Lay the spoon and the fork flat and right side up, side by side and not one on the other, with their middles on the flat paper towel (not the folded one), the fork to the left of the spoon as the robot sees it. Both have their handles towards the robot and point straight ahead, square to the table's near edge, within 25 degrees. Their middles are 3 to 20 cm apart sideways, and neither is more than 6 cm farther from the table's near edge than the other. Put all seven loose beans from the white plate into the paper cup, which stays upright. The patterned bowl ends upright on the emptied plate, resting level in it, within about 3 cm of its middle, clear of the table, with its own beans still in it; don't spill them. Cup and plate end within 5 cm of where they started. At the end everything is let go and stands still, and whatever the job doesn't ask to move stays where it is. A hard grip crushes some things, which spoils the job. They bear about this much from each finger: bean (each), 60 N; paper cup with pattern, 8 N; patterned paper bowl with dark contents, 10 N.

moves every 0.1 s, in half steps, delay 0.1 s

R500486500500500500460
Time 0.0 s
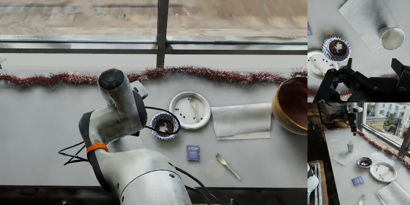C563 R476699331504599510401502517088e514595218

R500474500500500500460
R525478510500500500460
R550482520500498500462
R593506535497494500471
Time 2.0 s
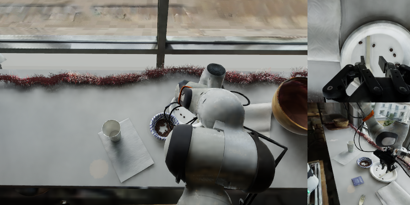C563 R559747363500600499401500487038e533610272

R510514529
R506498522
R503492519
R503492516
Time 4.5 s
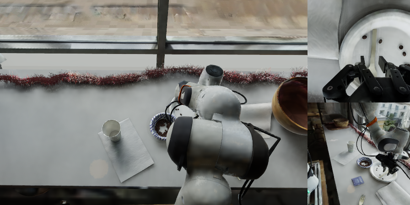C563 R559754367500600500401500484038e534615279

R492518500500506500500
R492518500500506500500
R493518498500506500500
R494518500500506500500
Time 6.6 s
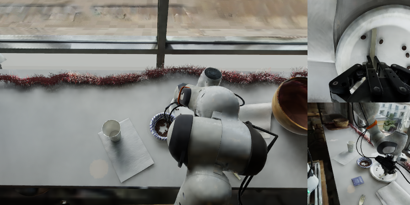C563 R558758368499600500401499485011e535617281

R500500494
R500500494
R500500494
R500500494
R500500494
R500500494
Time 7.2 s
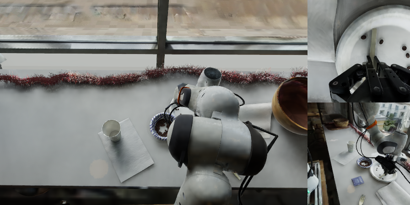C563 R558758368500600500401500484011e535617281

R500500494
R500500494
R500500494
R500500494
R500488494
R499474496
R485446484
R470418473
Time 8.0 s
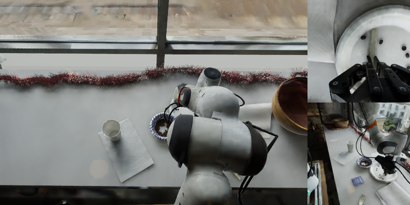C563 R558758367500600500401500485011e534616280

R432404445500502500490
R395398419
R364412393501504501490
R350428377503506500490
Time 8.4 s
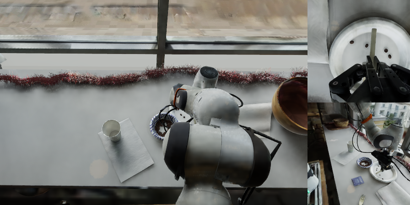C563 R550749361500600499401499487010e531610272

R347446368503508500490
R351458370504510499490
R354470373506510497490
R357478379509510498490
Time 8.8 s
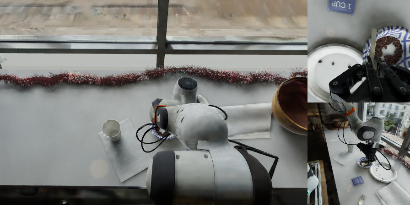C563 R526744342499600496400499491010e523601257

R356486382509510498490
R359492385510510499490
R360502389508510500490
R361510393508510500490
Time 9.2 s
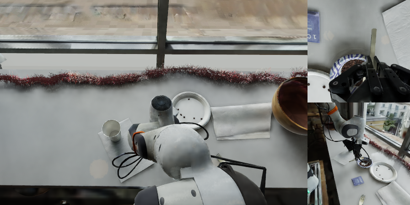C563 R504745322501600496400501495010e517597245

R379520413508508503490
R398530431508508503490
R431534462507506505490
R458540486504504504490
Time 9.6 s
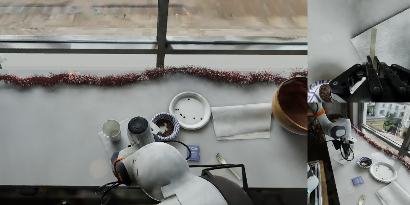C563 R487750306502600498400502498010e513596240

R474538507504502504490
R481534517
R485526522
R489518523
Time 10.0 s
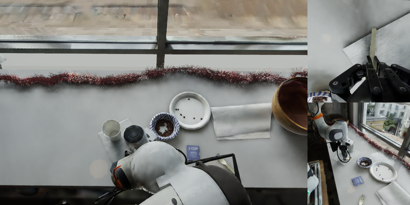C563 R485755303502600499400502499010e512597244

R489510526
R490504528
R490500531
R490498531
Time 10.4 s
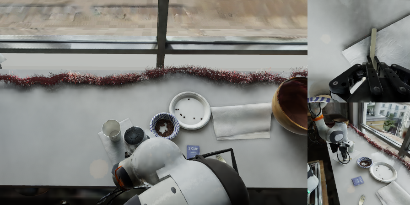C563 R484757302502600499400502499010e512598247

R491498529
R491498529
R491498526
R493500517
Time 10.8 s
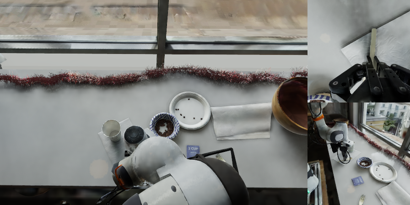C563 R484757304501600500400501499010e512598248

R495502510
hold
hold
hold
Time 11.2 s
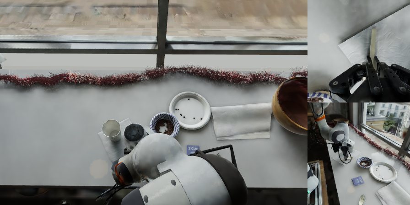C563 R483757306500600500400500500010e512598250

hold
R501496499
R501496499
R501496499
R501496499
R501496499
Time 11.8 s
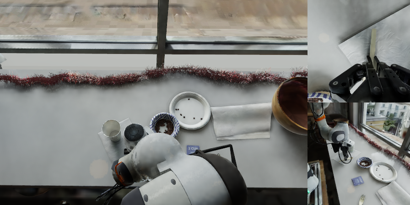C563 R483758306500600500400500499010e512599250

R501496499
R501496499
R501496499
R501496499
R501496499
hold
R503498497
R502500496
R503500495
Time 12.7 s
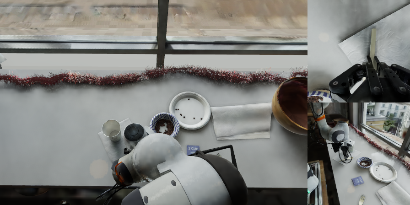C563 R483757306500600500400500499010e512598250

R502500496
hold
hold
hold
hold
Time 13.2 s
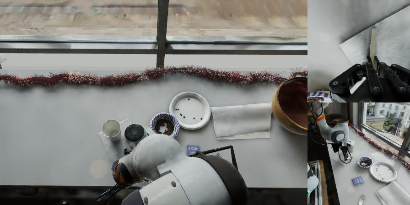C563 R483757306500600500400500499010e512598249

R499500499500500500534
R499500499500500500534
R499488499500500500534
R499476499500500500525
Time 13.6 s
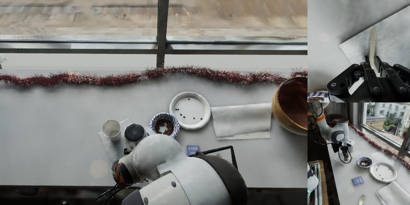C563 R483757306500600500400500499024e512598249

R522456507500498500516
R545440514499496499508
R592434525501490499500
R631434533501482499500
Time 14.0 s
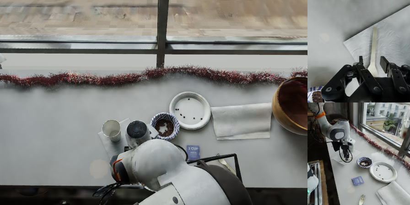C563 R486752307499600499400499498045e513597243

R665442532501476499500
R683452527500470500500
R686462516500464500500
R687468508499460499500
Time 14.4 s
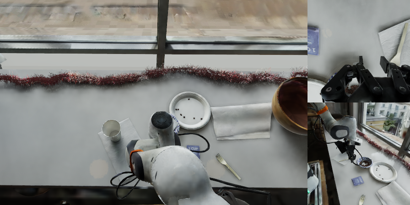C563 R509744313499600500401499486045e517595233

R687474493500456497500
R686478486499454496500
R687480475499454496500
R687482467499454496500
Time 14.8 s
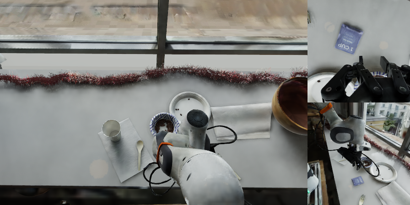C563 R536740312498600501406499466045e522595228

R688484455499456496500
R687488445497458497500
R684494432497462497500
R680498425496466496500
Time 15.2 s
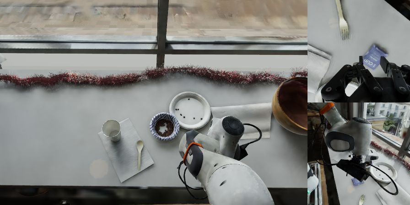C563 R563738304498600501415499447045e526595225

R659508425496472496500
R640516431495480494500
R600528450493486495500
R572536470492492494500
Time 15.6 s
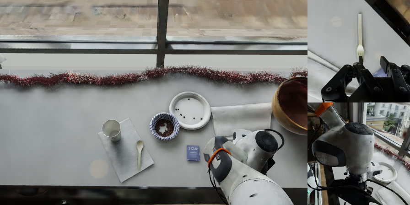C563 R582737293497600503422500437045e529595223

R550532487492494494500
R538526498493496493500
R534518502496498493500
R532514506497500494500
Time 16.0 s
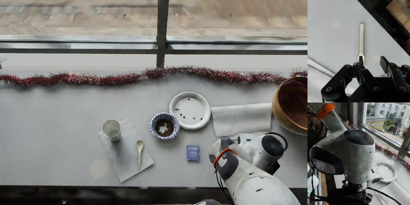C563 R586740290497600501424499435045e531595226

R531510505497500494500
R531510505497500494500
R527510503
R518510502
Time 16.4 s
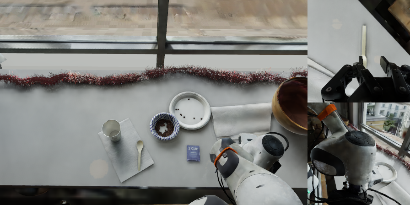C563 R588741291499600501424500435045e531595228

R510506502
R503502500
hold
R497496500
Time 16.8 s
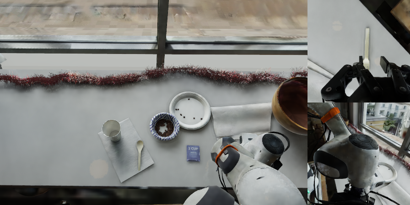C563 R590742291500600499424500434045e532596231

R497496500
R497496500
R497496500
R496496501
R496496501
R496496501
R496496501
R497496500
R496498498
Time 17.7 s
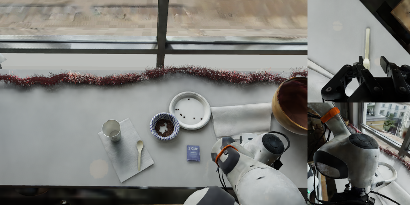C563 R591742291500600500425500434045e532596231

R496498498
R495500497
R495502497
R495502497
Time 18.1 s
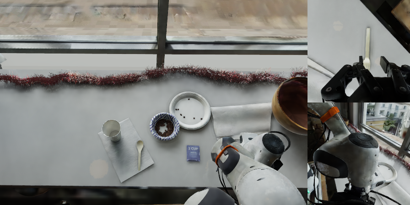C563 R591742291500600500424500435045e532596230

R497502497
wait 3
R501512499
R503526500
R506550500500502500500
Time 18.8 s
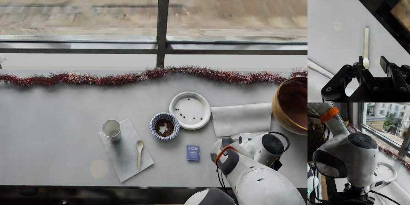C563 R590742291500600500424500435045e532596231

R508574500
R510582502
R516582499
R517568498
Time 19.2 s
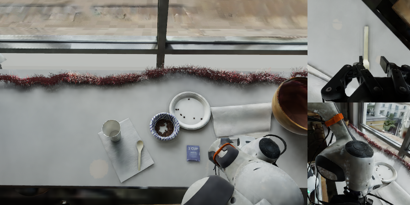C563 R589748291499600502423500436045e534597237

R518556500
R518540505
R518530508
R518522508
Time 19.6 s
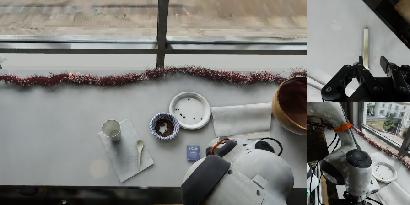C563 R589755290499600500423499436045e536598245

R518518508
R517516507
R515514508
R514514506
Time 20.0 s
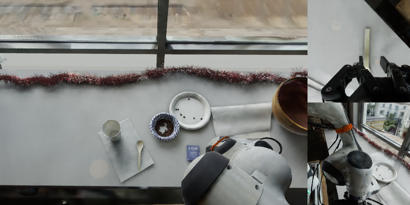C563 R589756290499600500423499436045e536599247

R514514506
R514514504
R511512501
R508508500
